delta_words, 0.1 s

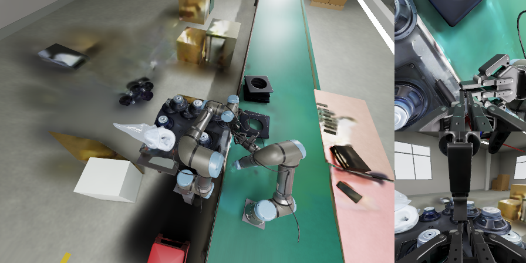R 306 1054 673, -67 0 74, 74 0 67, 12. L 294 1030 675, 18 96 -19, 65 -26 -71, 7. Camera 1304, 1 84 55, 100 -1 0

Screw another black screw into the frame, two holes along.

R right 0 tipaway 0 open 13 L left 2 up 7 away 1 tipaway 0 close 7
